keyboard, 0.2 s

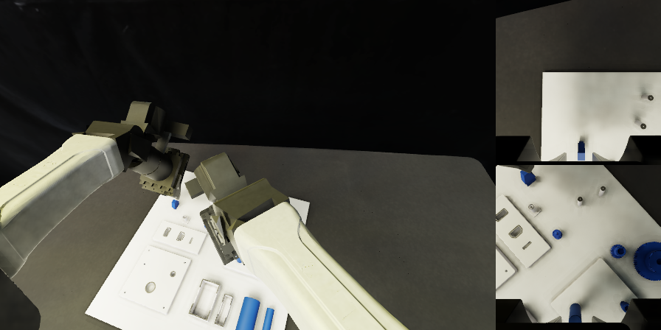R -30 497 182, -19 92 34, 87 -1 50, 36. L -201 513 324, 11 92 38, 95 1 -31, 30. Camera 569, -2 78 63, 100 3 0

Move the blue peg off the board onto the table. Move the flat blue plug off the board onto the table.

R> r1 x1 L> w1 x1
